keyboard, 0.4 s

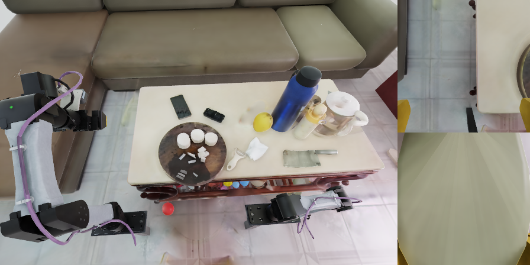R 529 1215 218, 36 85 38, 78 -4 -63, 80. L -382 527 366, -2 88 48, 100 -1 6, 93. Camera 1290, 0 85 53, 100 0 0

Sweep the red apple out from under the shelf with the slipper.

R> d2 r1 x41
